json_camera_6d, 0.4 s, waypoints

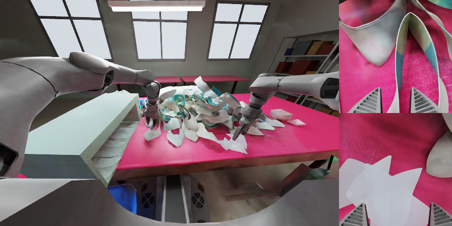R 495 171 677, -2 87 49, 91 -18 36, 87. L -149 94 783, -17 70 69, 95 31 -9, 40. Base. Camera 559, 0 -87 -50
{"right": {"position": [0.495, 0.171, 0.677], "rotation": [-0.403, -0.458, 0.792, 0.915, -0.181, 0.361], "gripper": 0.087}, "left": {"position": [-0.149, 0.094, 0.783], "rotation": [0.275, -0.639, 0.719, 0.947, 0.310, -0.086], "gripper": 0.040}, "base": [0.000, 0.000, 0.000]}

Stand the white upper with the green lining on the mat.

{"right": {"position": [0.495, 0.171, 0.677], "rotation": [-0.403, -0.458, 0.792, 0.915, -0.181, 0.361], "gripper": 0.083}, "left": {"position": [-0.148, 0.107, 0.801], "rotation": [0.291, -0.645, 0.707, 0.943, 0.316, -0.100], "gripper": 0.046}, "base": [0.000, 0.000, 0.000]}
